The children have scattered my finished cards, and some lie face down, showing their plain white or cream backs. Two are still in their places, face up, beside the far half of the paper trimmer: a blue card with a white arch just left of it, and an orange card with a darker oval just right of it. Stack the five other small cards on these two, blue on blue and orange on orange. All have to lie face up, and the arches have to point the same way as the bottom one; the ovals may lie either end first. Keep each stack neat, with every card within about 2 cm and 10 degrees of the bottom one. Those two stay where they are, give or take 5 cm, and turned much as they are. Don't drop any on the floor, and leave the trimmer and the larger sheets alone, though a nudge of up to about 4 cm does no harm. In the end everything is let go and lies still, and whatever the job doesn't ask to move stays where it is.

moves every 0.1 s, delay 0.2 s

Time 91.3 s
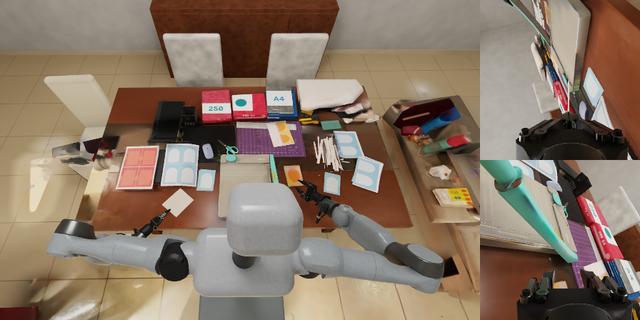C561 R575812390449549571524429566043e642715270 L411811357559522577463593501001e363707292

R495482501494497509500 L533488513509509502500
R495483501494497508500 L532488513509509502500
R495483501493496507500 L532487513510509501500
R494482502493496508500 L532488513510509501500
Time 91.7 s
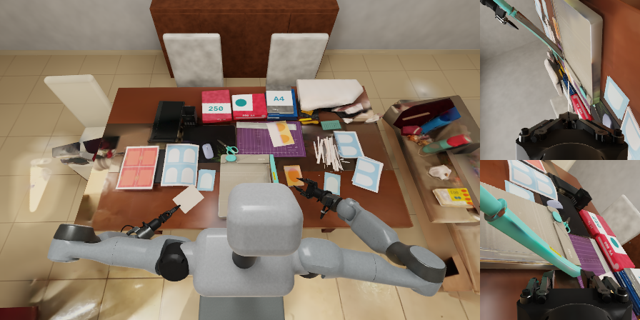C561 R572806389440548564529438573043e642715269 L423807360568517572461591515001e362709290

R493482503494496508500 L531488513510508501500
R492484502493496507500 L531487514510508501500
R491483501493496507500 L532488514510508501500
R492484502493496507500 L531488515511507501500
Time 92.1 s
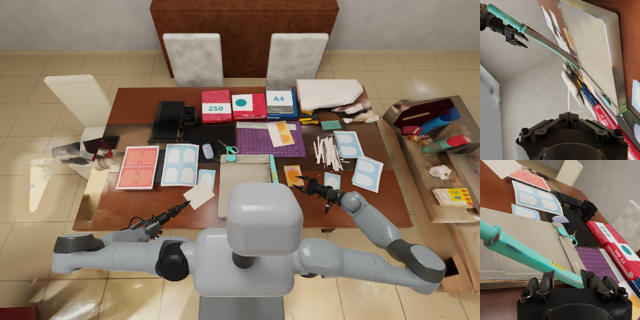C561 R568799388430547554531452582043e642716270 L438802364578508562463586535001e362718282

R492485501492496506500 L531487514511507500500
R492484502492496506500 L531488515511508500500
R491483502493496507500 L529489515511507500500
R491485502492496506500 L529490515511506500500
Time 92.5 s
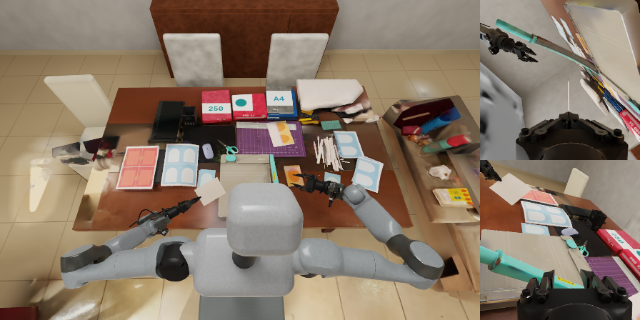C561 R564793387422545544530465589043e643717273 L452798368585500553468580551001e364733273

R490486501491496506500 L531491513511507500500
R490485502492496506500 L530491514511507500500
R490486501491495505500 L530491514511507499500
R489486501491495505500 L532491513511507499500
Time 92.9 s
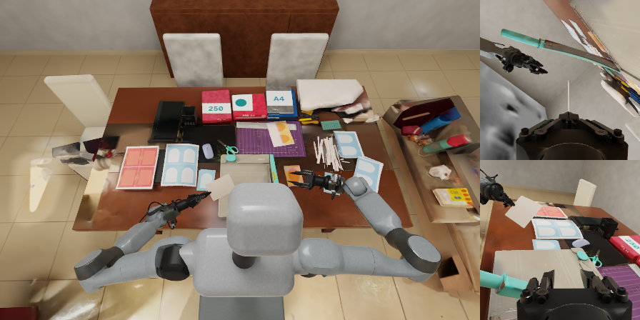C561 R561788387417542535528478593043e643718278 L464794372590494544473572565001e368748271

R488485502492495505500 L531492513511506499500
R488487501491495505500 L531492513511506499500
R487487502491495505500 L532493513511507498500
R487488502491495504500 L532493513510507498500
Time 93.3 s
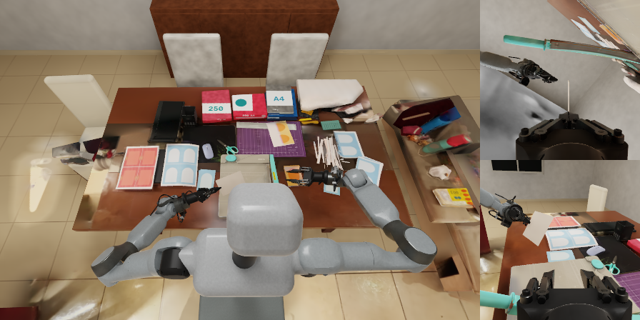C561 R556783386411539524523493597043e643719284 L477790376593486533481560578001e375763276

R486489501491495504500 L532494514510506498500
R485490501491495504500 L532493513511506498500
R486493501491495504500 L530494512511505498500
R491495502495497502500 L518497508506503499500
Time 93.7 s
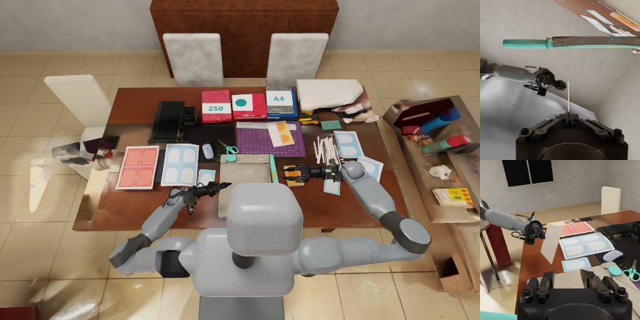C561 R550777385407535511515510598043e642720293 L492786380596478519492546588001e385776287

R493500502496498501500 L515499507504502499500
R493501501495497502500 L515499506505503499500e517512513
R492503500495497502500 L517498506505503498500
R494505500496498501500 L512499507504502499500
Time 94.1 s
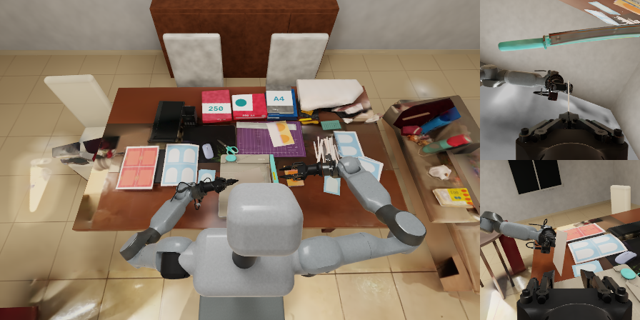C561 R546775386405532504510519598043e641721300 L500784382596474512498537593001e392781294

R496504499496498500500 L509499505504501499500
R497503500497499500500 L508500503503501499500
R497502500498499501500 L507501502
R497502500 L507501503502501500500
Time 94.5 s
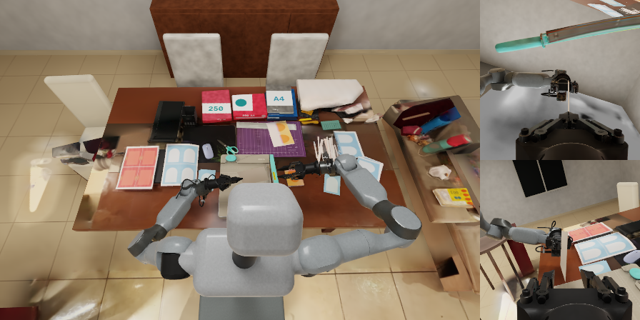C561 R544776386405531499507524597043e640721304 L504782384596472508501532595001e397785298

R498503500498499500500 L507501503
R498502500497499500500 L507500502502501500500
R498502500 L506501502e502499509
R499502499 L504501501e500498508
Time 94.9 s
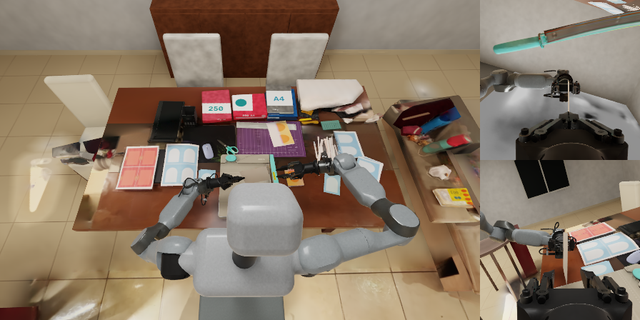C561 R543776386405530498505526596043e639721306 L506782385595471507502529596001e399786300

R500502499 L501502501
L500502501
hold
hold
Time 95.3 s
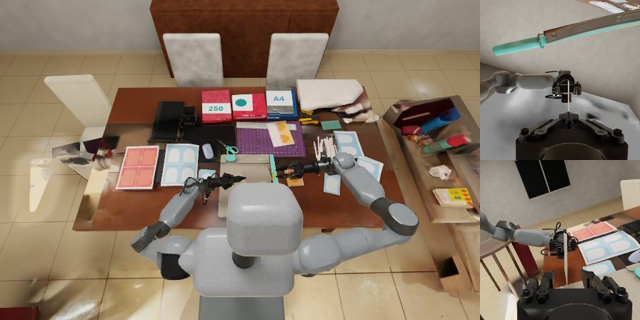C561 R543777386405530496505527596043e639722307 L508782385595470505503528596001e399785302

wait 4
R491503500
R483505499
R485504497
R487503498
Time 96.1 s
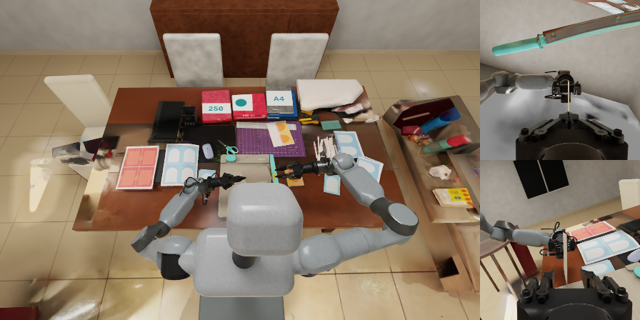C561 R541778386405530497506528596043e639722307 L508782385595471506503528596001e399785302

R488503499
R487503498
R490503498
R493502499
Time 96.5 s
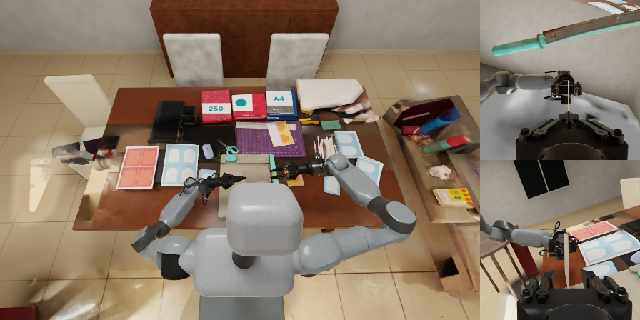C561 R536779386405530497505528596043e639722309 L508782385595471506503528596001e399785302

R494501499
R493501500
R492502499
R491502499
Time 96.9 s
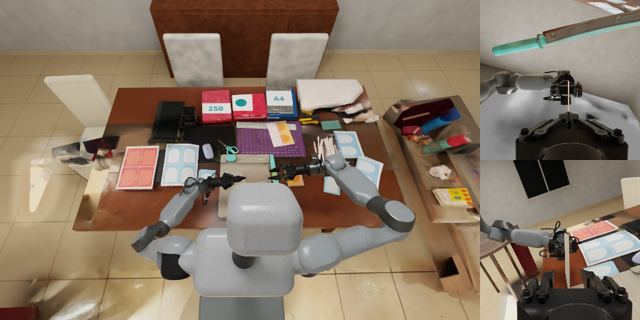C561 R533780385405530497505528596043e638722310 L508782385595471506503528596001e399785302

R494501499
R497500499500499501460
R499500500500499501460
R500500500500499500468
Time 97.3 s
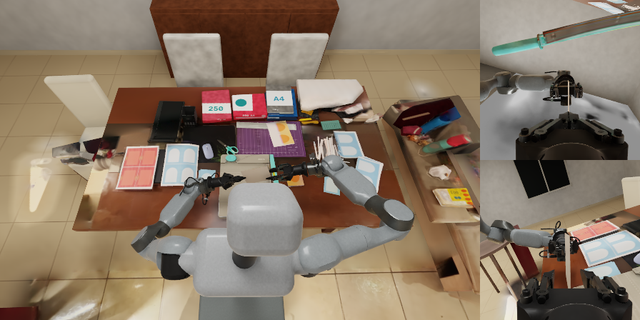C561 R531781385405530496505528596038e638723311 L508782385595471506503528596001e399785302

R500499500500500500488
hold
hold
hold
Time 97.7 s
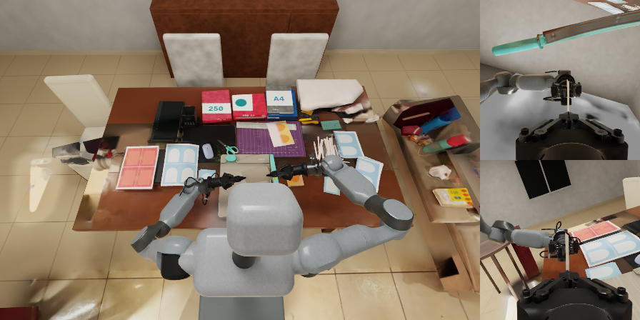C561 R531781385404529496505528596002e638723311 L508782385595471506503528596001e399785302

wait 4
L500500500500501500530
L500500500500501500530
L500500500500500500523
L500500499500500500506
hold
hold
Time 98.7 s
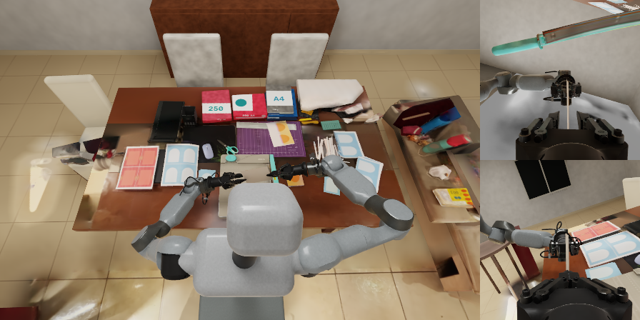C561 R531781385404529496505528596002e638723311 L508782385595471505503528596029e399785303

hold
L485504499500500500511
L471508498500500500511
L476509502500499500507
R507502510506502499499 L477509502
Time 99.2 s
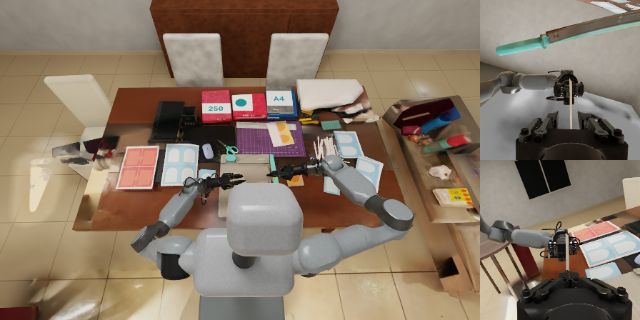C561 R531781385404529496505528596002e638723311 L507782384595470504505527596032e399785302

R514504520511505497499 L471509500
R517503522511506497499 L467511501e486489498
R519503523512506496499 L477507500e487489499
R522506527514507495499 L487503497
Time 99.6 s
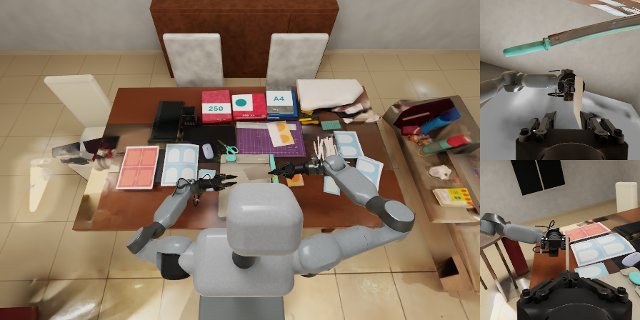C561 R533782389405531501508521597002e638723310 L496786384595470504505527596039e396783301

R517504519510505497499 L494500498
R518505518510505496499 L493499498
R521509524513506494499 L491497497
R516506517509505496499 L492498498e491492500
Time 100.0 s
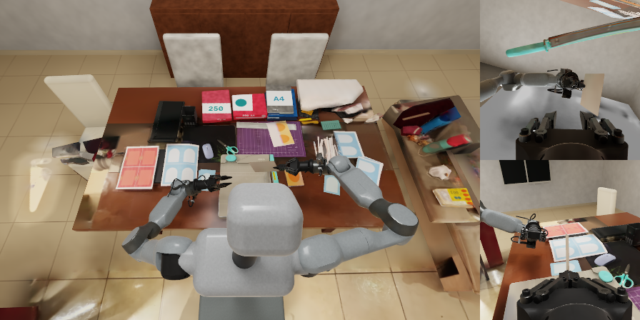C561 R541784399408536516518502598002e639722306 L489787383595470505504527596039e392780300

R517507516509505495499 L493498497e491491501
R521511521513506493499 L493499496
R517509515509504495499 L494499498
R517512513508504495499 L494499497
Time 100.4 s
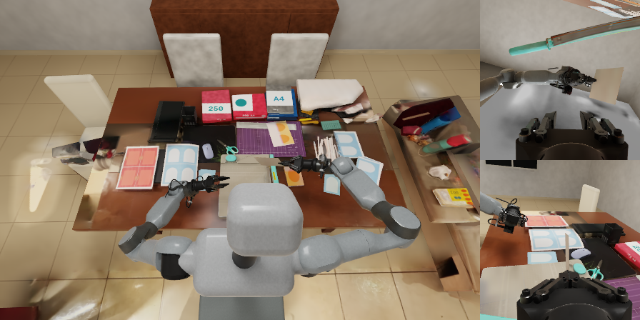C561 R549787408413540529525484595002e640722304 L486786382595470505504527596039e389777300

R522515519511505492499 L492498496
R518513512508504494499 L492498498
R517513512508504494499 L493497498e492491500
R522518516511505491499 L491497497e491490500
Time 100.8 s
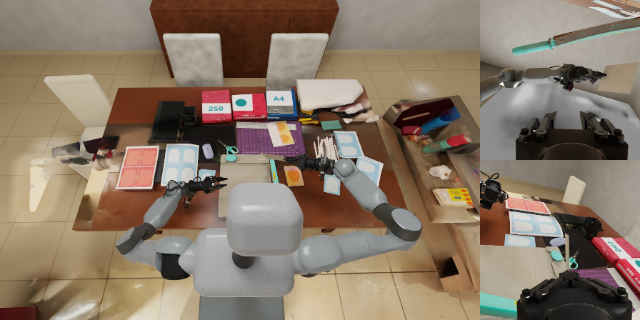C561 R557791415419543541529468590002e641722302 L483786381595470505504527596039e387776299

R516515510507504494499 L494499498
R517516508507504494499 L494499497
R522520513511505491499 L492498496
R516518507507503493499 L493499497
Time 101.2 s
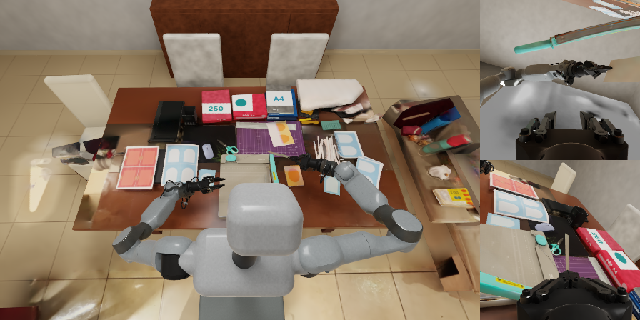C561 R564795421427544552531454583002e641722301 L480785380595470505504527596039e385773298

R516520505506503492499 L493498498
R522522511510505490499 L492497497
R516520505506504493499 L493498498e493491501
R516524501505504492499 L493498498e492490501
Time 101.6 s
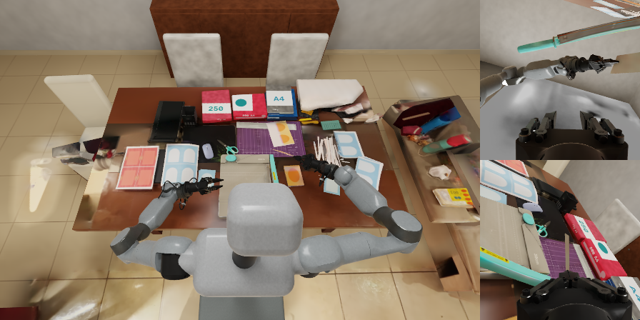C561 R572801427436545563529439573002e641722300 L478785379595470505504527596039e383772297

R520526505508505489499 L492499496
R514524500505503492499 L493499497
R512525496505503491499 L494499497
R518529497508505488499 L492498497
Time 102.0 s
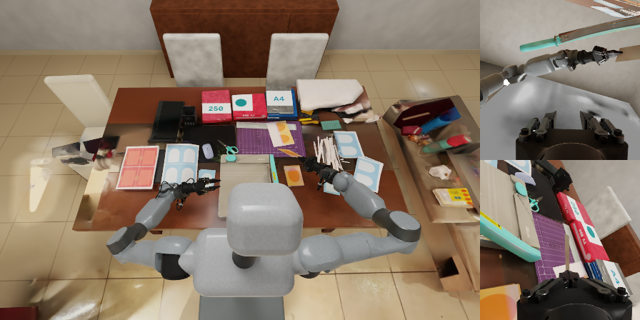C561 R581809429447545571525428564002e641723300 L475784378595470505504527596039e381769297

R510526493504503492499 L493498498
R507528486503503491499 L493498498
R510528485507504488500 L491497497
R504527483504502492499 L492498498
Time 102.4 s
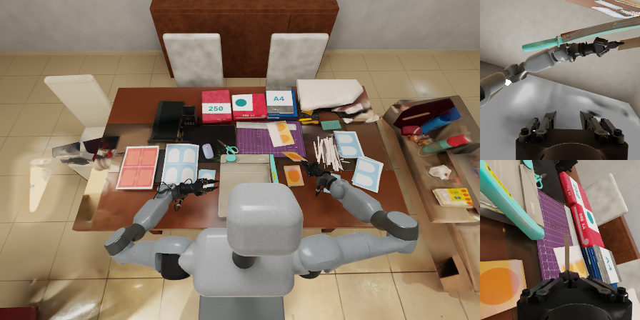C561 R587817429458545579518419556002e641724300 L472784376595470505504527596039e380768296

R500525479502502492499 L493498498e494492500
R499519479504504490499 L494498497e494491500
R496521475503503491499 L494499497
R496515483501501495500 L497499498
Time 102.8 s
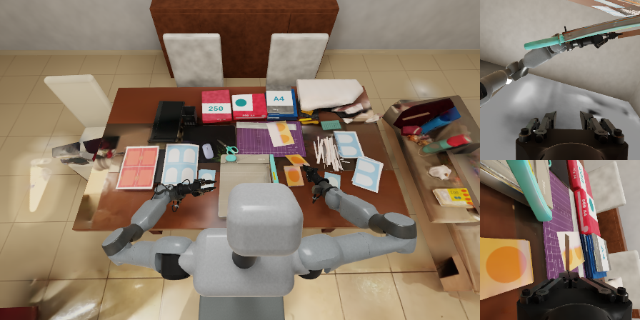C561 R591825424470543585508412548002e641725300 L469783375595470505504527596039e378766295

R495510486501501496499 L497499499
R495507487502501495499 L496499499
R493510484500501496499 L496499499
R495509487500501497499 L496499499
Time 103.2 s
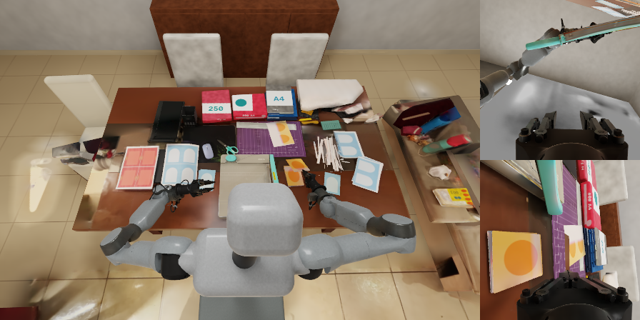C561 R591828419477542587502410544002e641726300 L468783375595470505504527596039e377764295

R495507490501501497499 L497499499
R495507491 L497499500
R494506491500500498499 L498499500
R497505492500500497500 L497499500
